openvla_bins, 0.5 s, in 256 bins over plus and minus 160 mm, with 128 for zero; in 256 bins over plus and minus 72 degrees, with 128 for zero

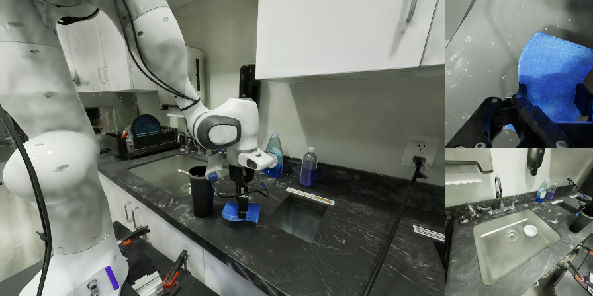R 60 200 568, 2 96 29, 2 -29 96, 55. Camera 400, -1 -96 -27

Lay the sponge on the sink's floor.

120 87 225 131 104 117 42
